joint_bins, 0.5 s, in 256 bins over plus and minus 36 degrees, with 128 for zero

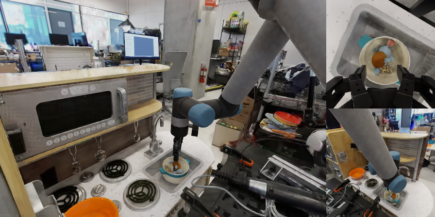R joints -204 -44 110 -155 -90 127, 574 -107 118, 0 0 -100, -48 88 0, 56. Camera 234 393 572, 61 -70 -37, -74 -67 5

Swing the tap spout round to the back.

115 134 123 123 163 162 169
